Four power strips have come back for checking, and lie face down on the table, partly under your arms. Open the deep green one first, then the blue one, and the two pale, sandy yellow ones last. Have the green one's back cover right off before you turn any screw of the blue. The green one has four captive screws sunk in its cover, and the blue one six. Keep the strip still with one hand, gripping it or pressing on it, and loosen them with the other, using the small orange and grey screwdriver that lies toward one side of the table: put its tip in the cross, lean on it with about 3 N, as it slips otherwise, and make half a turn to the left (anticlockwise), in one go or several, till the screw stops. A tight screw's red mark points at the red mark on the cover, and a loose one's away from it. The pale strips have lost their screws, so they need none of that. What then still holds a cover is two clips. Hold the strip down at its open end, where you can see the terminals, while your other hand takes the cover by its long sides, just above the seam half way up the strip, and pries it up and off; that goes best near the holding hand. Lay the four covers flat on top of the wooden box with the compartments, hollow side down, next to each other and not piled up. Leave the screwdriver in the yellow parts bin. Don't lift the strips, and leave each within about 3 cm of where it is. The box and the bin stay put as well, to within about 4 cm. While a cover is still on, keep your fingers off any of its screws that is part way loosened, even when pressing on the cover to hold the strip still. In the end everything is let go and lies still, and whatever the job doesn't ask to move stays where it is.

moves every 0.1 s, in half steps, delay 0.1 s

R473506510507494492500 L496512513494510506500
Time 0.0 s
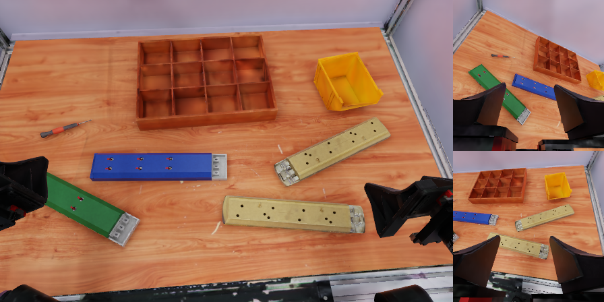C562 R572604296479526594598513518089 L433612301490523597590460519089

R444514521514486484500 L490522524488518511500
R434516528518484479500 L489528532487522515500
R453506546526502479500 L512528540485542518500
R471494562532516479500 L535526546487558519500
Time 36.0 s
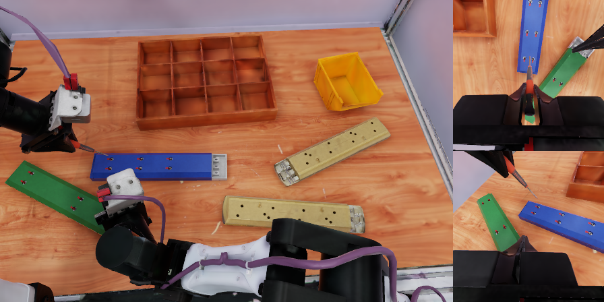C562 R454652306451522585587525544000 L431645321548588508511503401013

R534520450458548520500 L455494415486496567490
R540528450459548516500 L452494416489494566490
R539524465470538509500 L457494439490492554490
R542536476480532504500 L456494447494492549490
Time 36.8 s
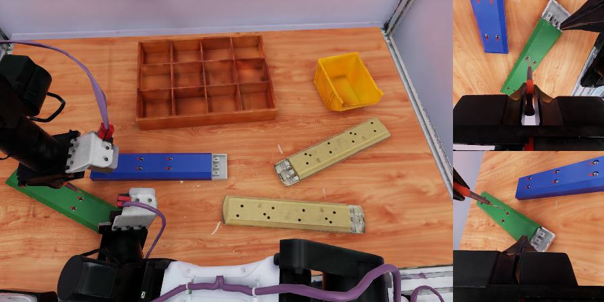C562 R457658297465538586587547515000 L428644305514599499507498400013

R527538494502512488500 L466494482502492526490
R526528498504510487500 L470502490501492522490
R527526501504510487500 L472508490502494520490
R525524500504508487500 L474506496504494518490
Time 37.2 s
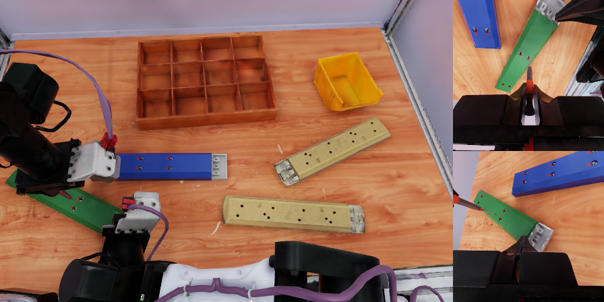C562 R457660297466539586587548513000 L427646302510599496509495400013

R525522500504508487500 L477506501508496520490
R523520499504508487500 L478504503509496518490
R519516500504506489500 L479498506509496516490
R510506501504504495500 L478494509509494516490
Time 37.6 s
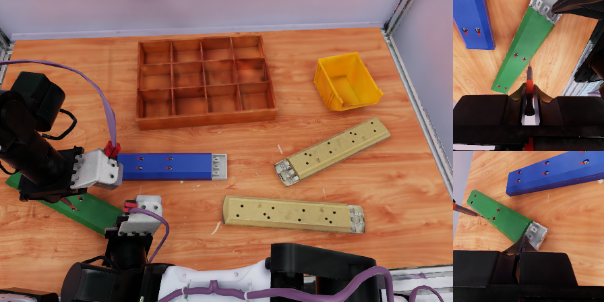C562 R459662296470539587590543511000 L427648301509600495508494401013

R503498503 L477490511510494514490
R499494504 L478490509510496514490
R497496501 L478490508510496514490
R497496501 L478490508508496513490
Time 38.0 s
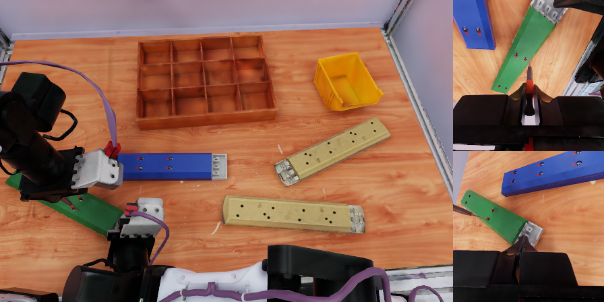C562 R460663296472539588590541511000 L426648301508600496509495400013

R497496501 L481490506508496513490
R497496501 L485494506505498510490
R496496501 L490496505504498508490
R497498501 L495498503
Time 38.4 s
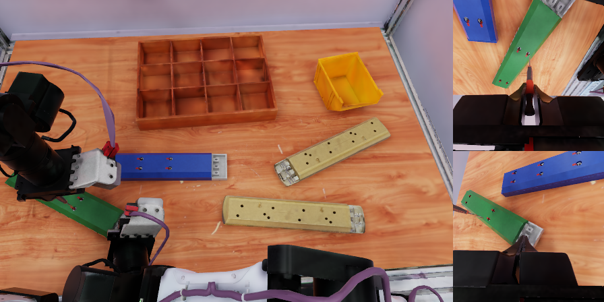C562 R460662297472538588590542511000 L424647302502600499511499401013

hold
hold
hold
hold
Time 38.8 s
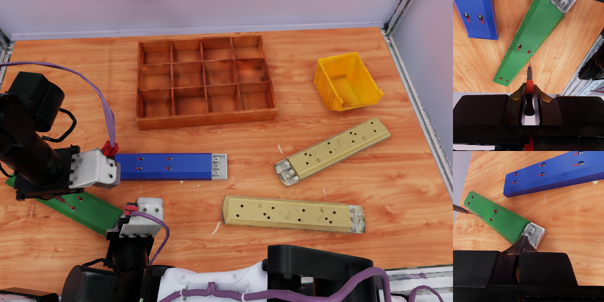C562 R460662297471538588590543511000 L424647302501600500511500401013

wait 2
R501512498
R497524497 L502502501
R496530499 L502502501503498499490
R499538497 L501502503
R501540498 L501502503
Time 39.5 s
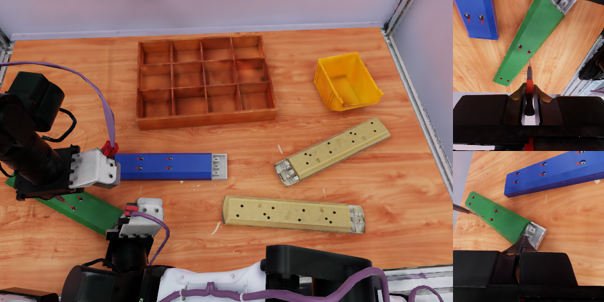C562 R459663297471538588589544511000 L424647302501600501511501401013

R503536499 L501504503502496501490
R501532498 L501504503
R501532498 L502506501
R510546495496496488500 L499504502501496503490
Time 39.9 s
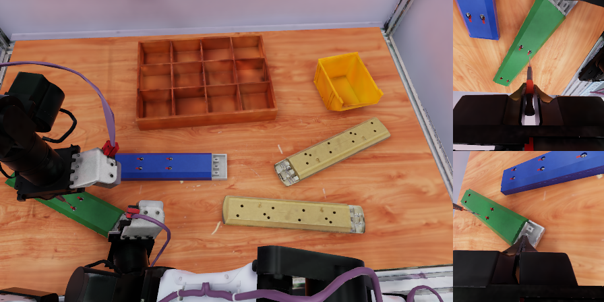C562 R459666297471537588589544511000 L424647302501600501512501401013

R518560491494494481500 L497506501
R523568487491494476500 L497508501
R526570485490492473500 L496512501
R528576484489492471500 L496512501
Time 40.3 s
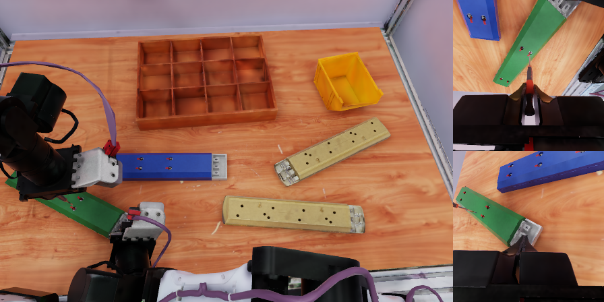C562 R459668297471538588590543511000 L424648302501600502513501401013

R528576484489492471500 L496510501
R531582483487490468500 L496508501
R534588482486490466500 L496506501
R536594480487490464500 L496506501
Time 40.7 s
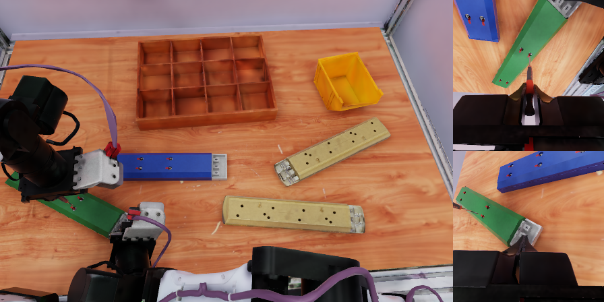C562 R459668297471538588590543511000 L424649302502600502513501401013

R539598479485488461500 L496506501
R539602477484488461500 L496506501
R542608476484488459500 L496508501
R542608476484488459500 L496506501
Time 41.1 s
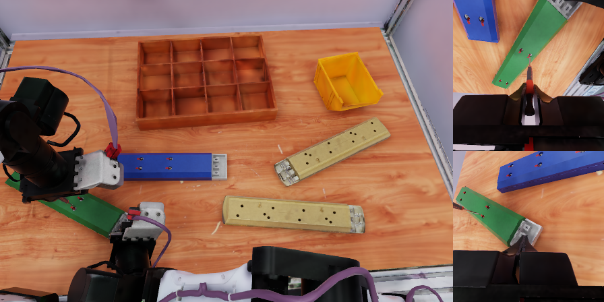C562 R459668297471538588590543511000 L424650302502600502513502401013

R541606478484488459500 L496504501
R541606478484488459500 L496502501
R541606478484488459500 L496502501
R541606478484488459500 L496502501
R542606476484488459500 L496502499
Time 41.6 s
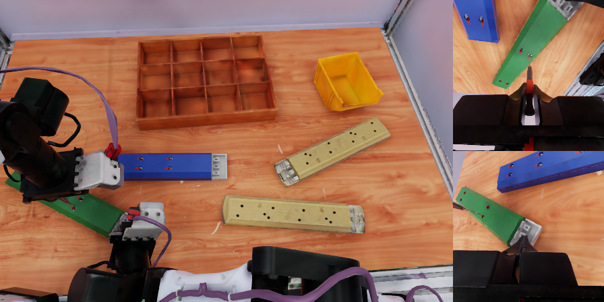C562 R459668297471538588590543511000 L424650302501600502514502401013

R542608476484488459500
R542606476484488459500
R541606478484488459500
R541606478484488459500
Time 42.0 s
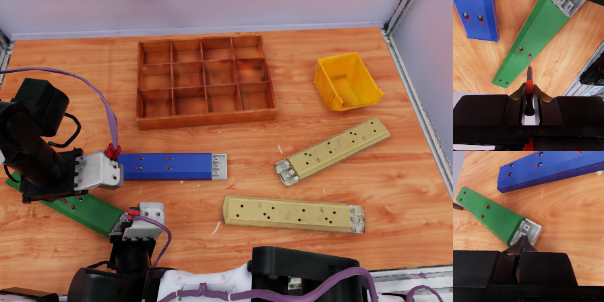C562 R459668297471538588590543511000 L424650302500600502514502401013

R542606476484488459500
R542606476484488459500 L501502503
R541608478484488459500 L501504504
R541606478484488459500 L501504504
R542606476484488459500 L501504503
R542608476484488459500 L501508503497498501490
R541606478484488459500 L500510500496498501490
R541606478484488459500 L500512500494498500490
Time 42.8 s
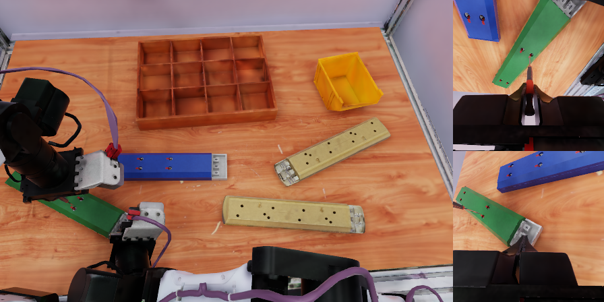C562 R459668297471538588590542511000 L424650303500600502514502401013

R541606478484488459500 L500512500494500500490
R541606478484488459500 L500512500491500501490
R541606478484488459500 L500514500491500501490
R541606478484488459500 L500516500496500501490
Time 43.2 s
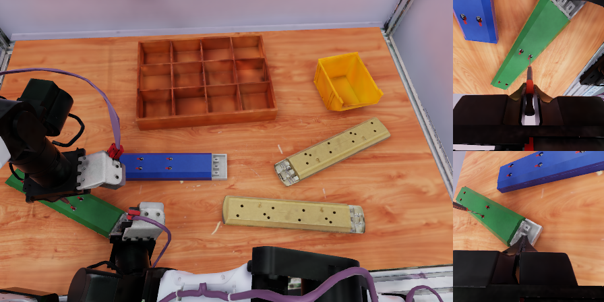C562 R459668297471538588590542511000 L424652303500600498514499401013

R542608476484488459500 L502516501501500498490
R542606476484488459500 L500512500
R541608478484488459500 L501506503
R541606478484488459500 L502506501
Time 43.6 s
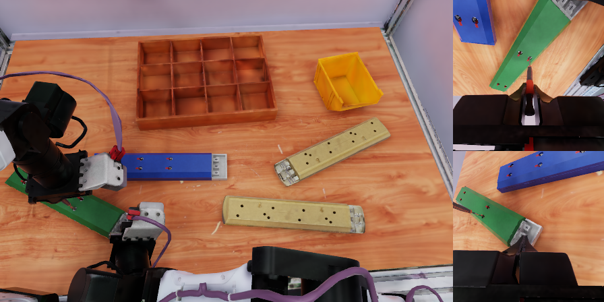C562 R459668297471538588590542511000 L424653302499600499514499401013

R542606476484488459500 L502506501
R541606478484488459500 L502506501
R541606478484488459500 L502506501
R542608476484488459500 L502506501
R541606478484488459500 L504504501
R541606478484488459500 L504504501501456498490
R541606478484488459500 L504506501501412498490
R541606478484488459500 L503504503501374498490
R541606478484488459500 L503504505499352497490
